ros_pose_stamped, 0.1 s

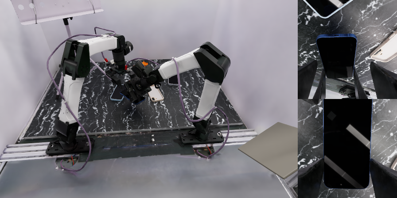R 242 -3 84, 51 46 -73, 65 -76 -2, 72. L 314 44 119, 4 -3 -100, 65 -76 5, 84. Camera -503 -10 719, 75 -6 -66, -9 -100 0
right_pose: {position: {x: 0.2422, y: -0.0031, z: 0.0843}, orientation: {x: -0.873, y: -0.320, z: -0.341, w: 0.138}}
right_gripper: {position: 0.0716}
left_pose: {position: {x: 0.3144, y: 0.0438, z: 0.1193}, orientation: {x: 0.939, y: 0.344, z: 0.012, w: 0.020}}
left_gripper: {position: 0.0843}

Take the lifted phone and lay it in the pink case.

right_pose: {position: {x: 0.2559, y: -0.0146, z: 0.0888}, orientation: {x: -0.879, y: -0.285, z: -0.358, w: 0.133}}
right_gripper: {position: 0.0550}
left_pose: {position: {x: 0.3121, y: 0.0839, z: 0.1229}, orientation: {x: 0.926, y: 0.376, z: -0.002, w: -0.001}}
left_gripper: {position: 0.0847}
